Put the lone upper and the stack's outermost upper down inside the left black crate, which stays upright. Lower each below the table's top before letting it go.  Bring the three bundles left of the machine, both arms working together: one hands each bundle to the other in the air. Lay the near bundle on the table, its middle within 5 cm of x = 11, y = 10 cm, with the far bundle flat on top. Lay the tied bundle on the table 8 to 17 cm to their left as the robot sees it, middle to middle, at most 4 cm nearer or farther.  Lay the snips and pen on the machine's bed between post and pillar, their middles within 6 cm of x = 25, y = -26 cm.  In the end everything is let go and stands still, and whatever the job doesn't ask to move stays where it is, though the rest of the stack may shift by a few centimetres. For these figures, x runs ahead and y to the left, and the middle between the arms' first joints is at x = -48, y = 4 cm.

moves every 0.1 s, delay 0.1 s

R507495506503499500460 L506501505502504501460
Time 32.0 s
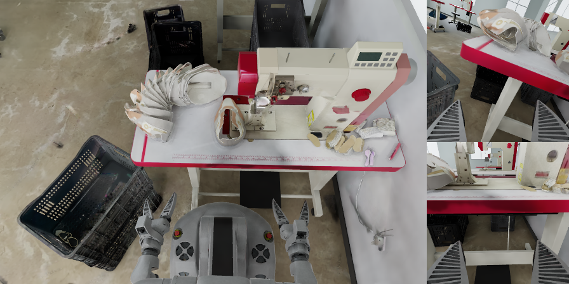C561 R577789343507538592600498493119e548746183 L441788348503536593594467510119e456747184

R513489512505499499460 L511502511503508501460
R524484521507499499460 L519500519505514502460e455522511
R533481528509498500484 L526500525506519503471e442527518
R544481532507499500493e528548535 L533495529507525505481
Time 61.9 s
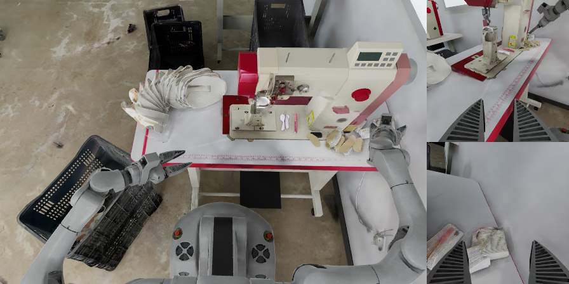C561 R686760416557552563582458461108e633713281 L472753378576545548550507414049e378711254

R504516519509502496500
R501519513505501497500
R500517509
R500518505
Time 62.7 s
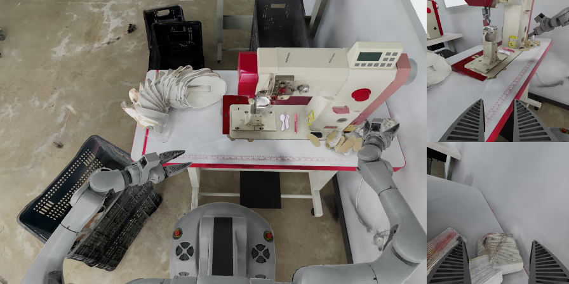C561 R687769424557541572581456461108e633718279 L472753378576545548550507414049e378711254

R502498492496491498500
R502498493496491498500
R503499494497492498500
R503495495497493499500
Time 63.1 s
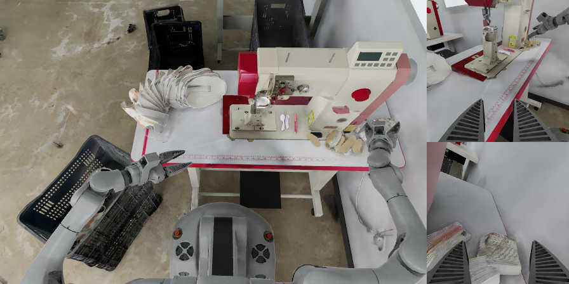C561 R686767423548541577583451474108e634717274 L472753378576545548550507414049e378711254

R500500500500500500500
R500500500500500500500
R499522497496498499500
R502511500
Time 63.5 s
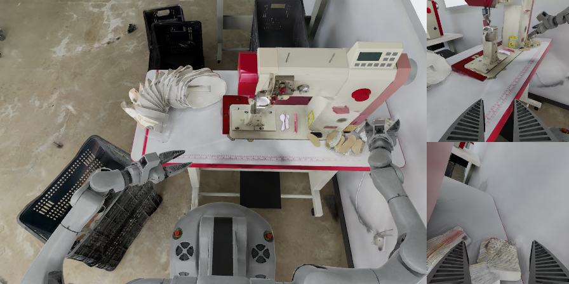C561 R686767424546541578583450477108e634716274 L472753378576545548550507414049e378711254

R501501502
hold
hold
R501491500500500501462
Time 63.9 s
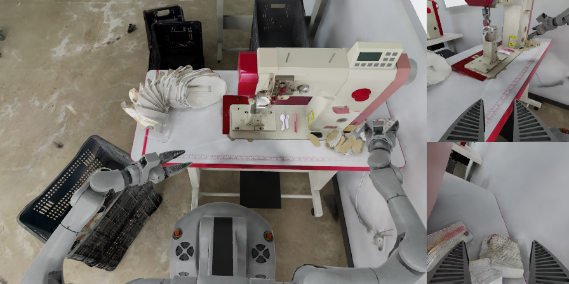C561 R686769424546541578583449478108e634716274 L472753378576545548550507414049e378711254

R501482500500500501462
R501479499501503503487
R498484498501506506510
R496492495502510510505
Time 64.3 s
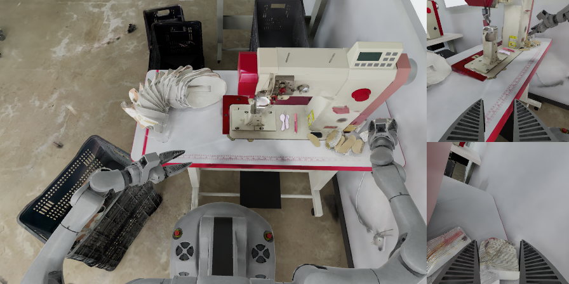C561 R686765423547543577584452476072e634716274 L472753378576545548550507414049e378711254

R493496495503512513500
R490498494503515517500
R488498492503517519500
R488497492503518520500
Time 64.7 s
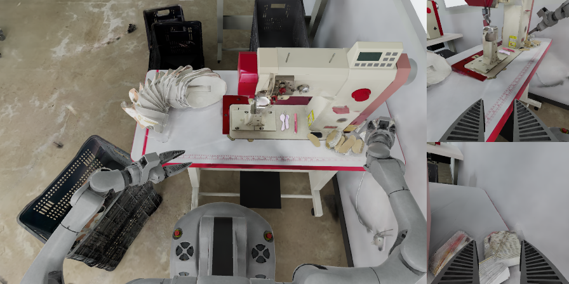C561 R681766419551553568585476454074e633714278 L472753378576545548550507414049e378711254

R489498492504519520500
R490496494504519520500
R490497493504518521500
R490497493504518520500
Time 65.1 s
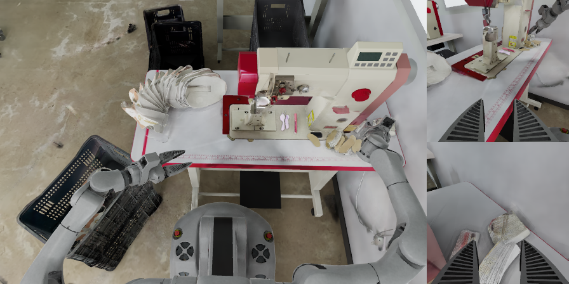C561 R676767416551564558575501433074e632712282 L472753378576545548550507414049e378711254

R490497492504519520500
R491497494504516517500
R493498495503514514500
R495499496502510511500
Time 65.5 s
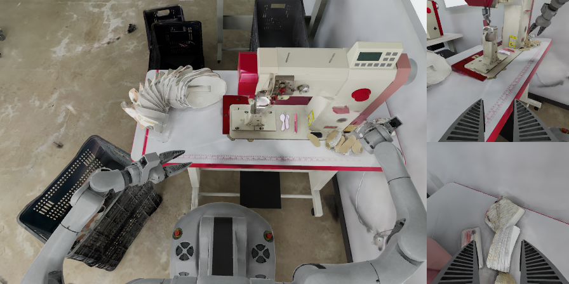C561 R672767413545574549553522418074e632710285 L472753378576545548550507414049e378711254

R496498497501507508500
R498499498500504504500
R499498501
R499498501
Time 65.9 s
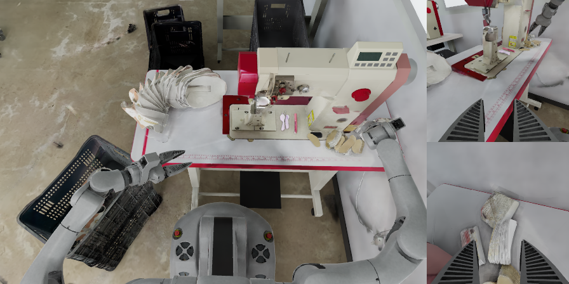C561 R671767412543577547544528414074e631710286 L472753378576545548550507414049e378711254

hold
hold
hold
hold
hold
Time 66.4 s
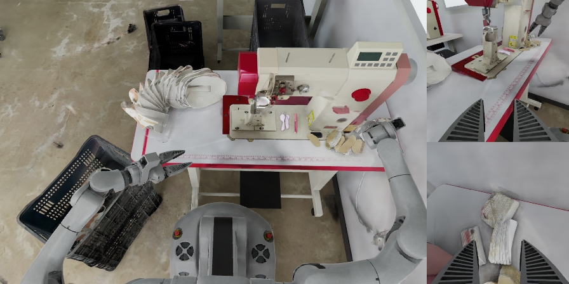C561 R671766412543578547543528414074e631710287 L472753378576545548550507414049e378711254

hold
R502507503499501500500
R504514505497503501500
R504518506496503501500
R504518506496503500500
R502515505497501500500
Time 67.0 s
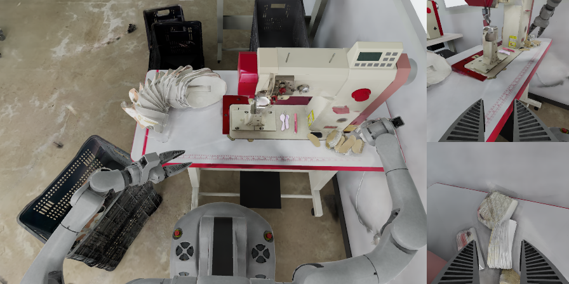C561 R673771414544580541538525411074e629709292 L472753378576545548550507414049e378711254

R501512504e496494506
R501509502e499492502
R501496506
R500500500500500500500
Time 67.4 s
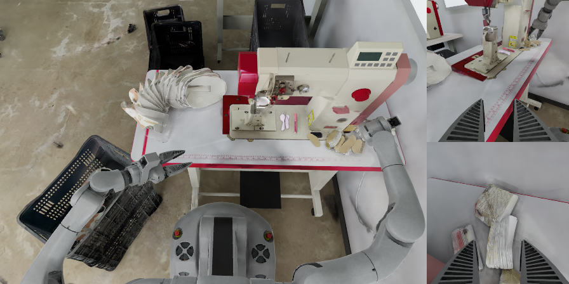C561 R672775415543581540538524411075e628709295 L472753378576545548550507414049e378711254

R500500500
hold
hold
hold
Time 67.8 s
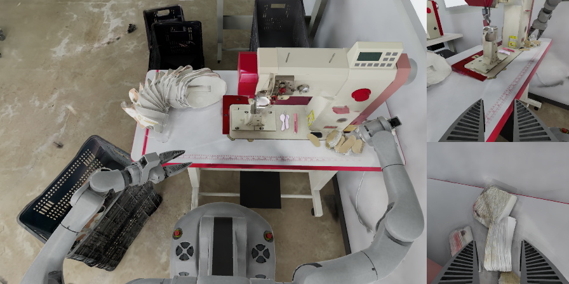C561 R673775414544581539538523410075e627709295 L472753378576545548550507414049e378711254

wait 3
R500500500500500500495
R500500500500500500495
R500500500500500500491
R500500500500500500491
